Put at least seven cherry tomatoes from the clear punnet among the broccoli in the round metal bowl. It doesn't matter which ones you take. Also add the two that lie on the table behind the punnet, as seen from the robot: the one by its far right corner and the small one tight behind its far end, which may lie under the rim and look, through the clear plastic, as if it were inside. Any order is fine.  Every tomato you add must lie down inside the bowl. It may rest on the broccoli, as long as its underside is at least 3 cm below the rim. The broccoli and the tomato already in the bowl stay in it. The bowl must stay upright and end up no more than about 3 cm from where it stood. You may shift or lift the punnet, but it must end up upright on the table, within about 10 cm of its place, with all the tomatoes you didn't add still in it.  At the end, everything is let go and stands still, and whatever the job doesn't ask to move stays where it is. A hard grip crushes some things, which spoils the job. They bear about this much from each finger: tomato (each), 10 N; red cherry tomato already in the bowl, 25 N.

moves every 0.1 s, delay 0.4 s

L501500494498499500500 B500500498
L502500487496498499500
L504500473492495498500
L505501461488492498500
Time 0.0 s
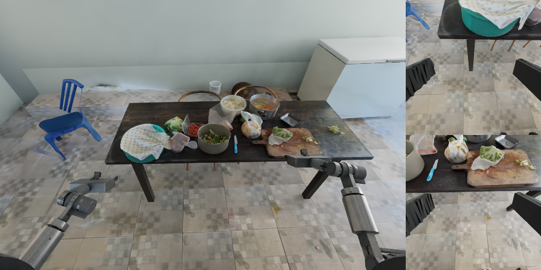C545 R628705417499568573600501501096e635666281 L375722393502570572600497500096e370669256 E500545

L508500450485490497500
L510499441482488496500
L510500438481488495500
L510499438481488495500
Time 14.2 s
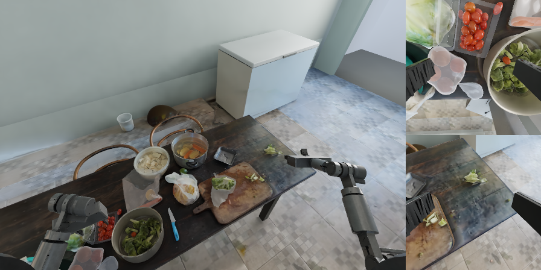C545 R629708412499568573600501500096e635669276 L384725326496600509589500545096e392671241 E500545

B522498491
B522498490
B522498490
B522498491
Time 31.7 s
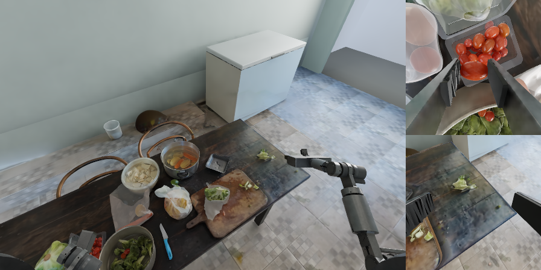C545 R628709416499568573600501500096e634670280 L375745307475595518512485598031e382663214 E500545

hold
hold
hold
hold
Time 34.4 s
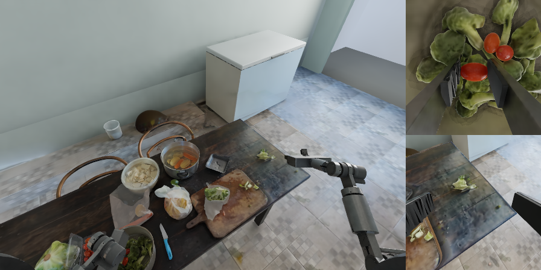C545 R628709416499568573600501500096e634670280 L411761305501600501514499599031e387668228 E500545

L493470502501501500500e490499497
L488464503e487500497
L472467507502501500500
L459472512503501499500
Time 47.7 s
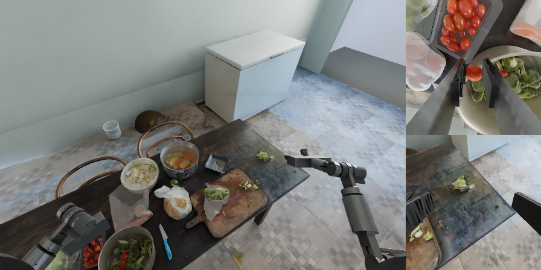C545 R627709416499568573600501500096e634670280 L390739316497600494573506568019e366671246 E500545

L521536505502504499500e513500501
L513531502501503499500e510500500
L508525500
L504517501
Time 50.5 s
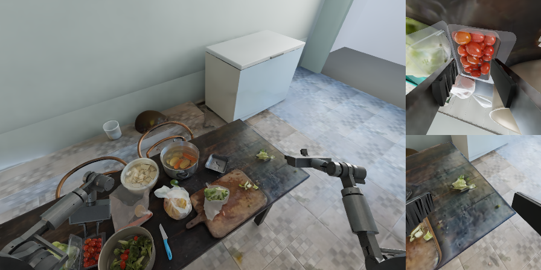C545 R628709416499568573600501500096e634670280 L367752331486586450592529525040e364666291 E500545

hold
L499504498501498500491
L498508496502497500491
L497513493502497499500
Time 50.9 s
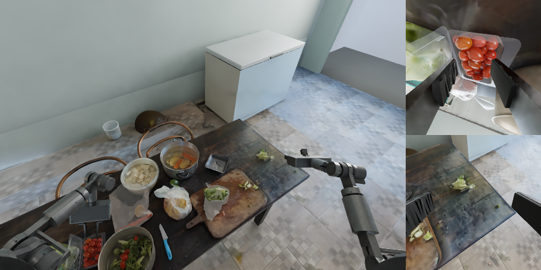C545 R628709416499568573600501500096e634670280 L367753331486585449592529524040e365665293 E500545

L497518490502497499500
L497516490
L497513491
L499511493
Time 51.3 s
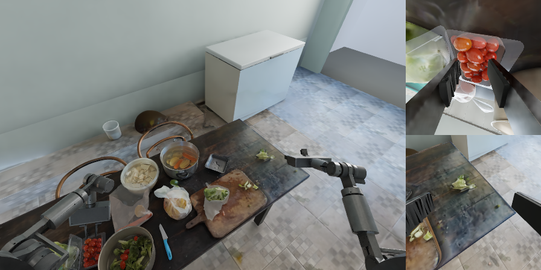C545 R628709416499568573600501500096e634670280 L366757329489586451592528528032e364666291 E500545

L499509494
L499505496
L500503498
hold
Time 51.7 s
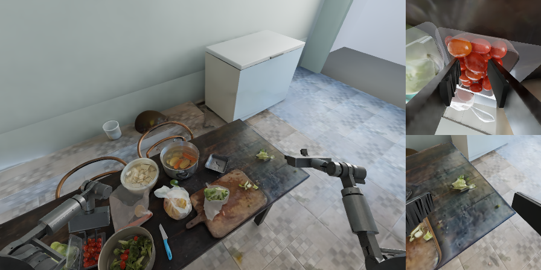C545 R628709416499568573600501500096e634670280 L365763325490587452591528530032e363667288 E500545

hold
hold
hold
L500501499
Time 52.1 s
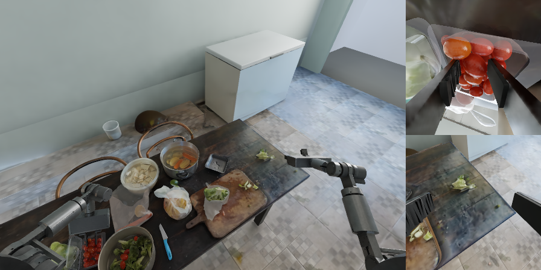C545 R628709416499568573600501500096e634670280 L365765324490587451591528530032e363667288 E500545

hold
L501501499
L501502499
hold
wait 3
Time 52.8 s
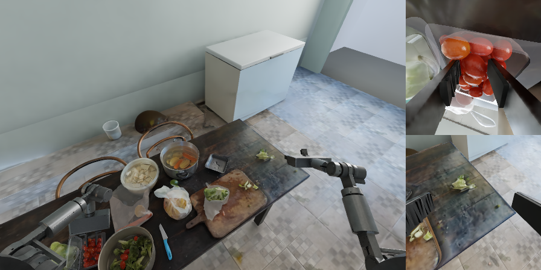C545 R628709416499568573600501500096e634670280 L365766324490587451591528530032e364667288 E500545

L500500500500500500495
L500500500500500500495
L500500500500500500495
hold
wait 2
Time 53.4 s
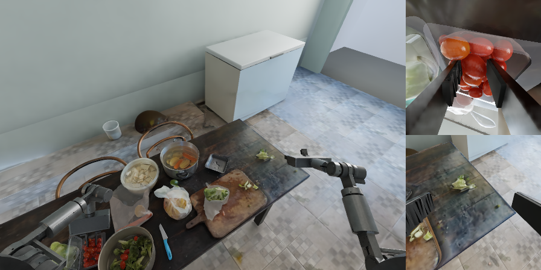C545 R628709416499568573600501500096e634670280 L365766324489587451591528530028e364667288 E500545

hold
L500496502
L501493503
L502487507
L503481510
L509474504503504498500
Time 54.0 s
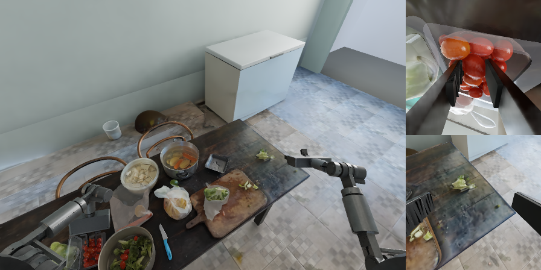C545 R628709416499568573600501500096e634670280 L365765324489587451591528529025e364667288 E500545

L514468497505507497500
L513471493504506497500
L512475493504506498500
L508484495503504499500
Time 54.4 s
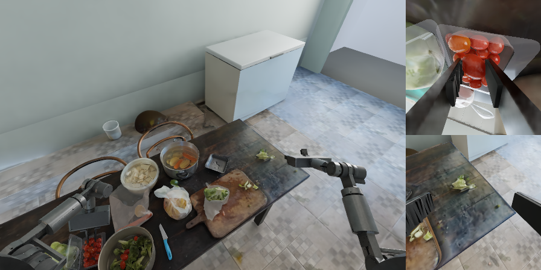C545 R628709416499568573600501500096e634670280 L368757327489588453593526527025e363667286 E500545

L505491497501502499500
L503495499
hold
hold
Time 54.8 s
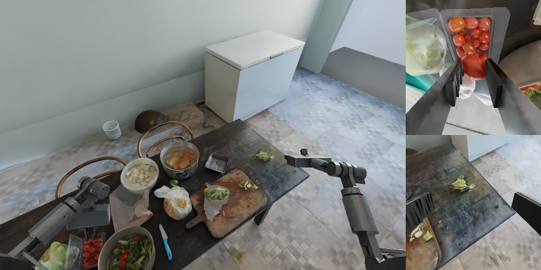C545 R628709416499568573600501500096e634670280 L373746324488591459595522521025e361669279 E500545

hold
L503497498502502499500
L507494496503504498500
L517490490505508497500
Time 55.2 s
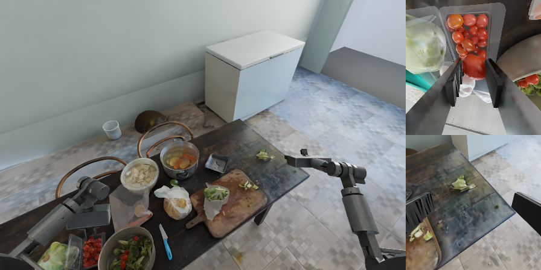C545 R628709416499568573600501500096e634670280 L373745324488591460596521520025e361669276 E500545

L527487486507512495500
L538490479509515494500
L547493474511517493500
L551501471510517493500
L551507470510517494500
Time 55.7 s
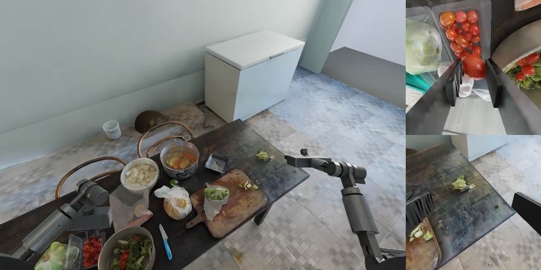C545 R628709416499568573600501500096e634670280 L381740320489594469598515509025e360670269 E500545

L544518474509516494500
L537529478508514494500
L525532484506510496500
L515533489504507498500
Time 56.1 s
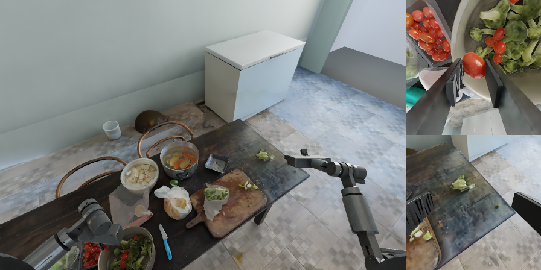C545 R628709416499568573600501500096e634670280 L403740310493599489599505485025e361671254 E500545

L510528493503505499500
L506522495502504499500e503499493
L503515497501503499500
L502509498
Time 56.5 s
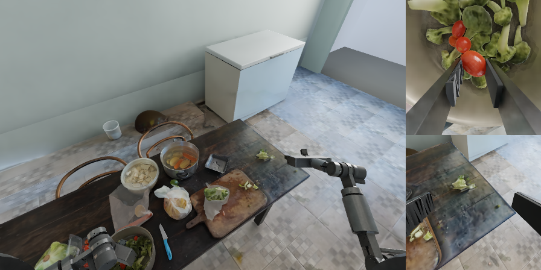C545 R628709416499568573600501500096e634670280 L415754303499600500595500469025e361670245 E500545

L501504500
hold
hold
hold
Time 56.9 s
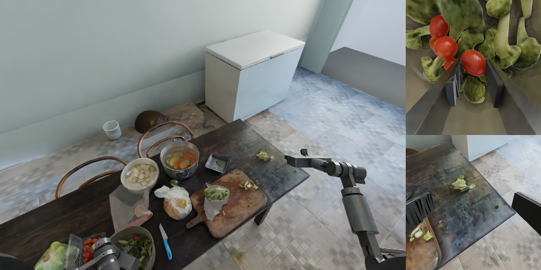C545 R628709416499568573600501500096e634670280 L417761301500600501594500465025e362669243 E500545

L500496500500500500515
L500492500500500500515
L498485500500501500500
L497478501500502499500
L492471503499505498500
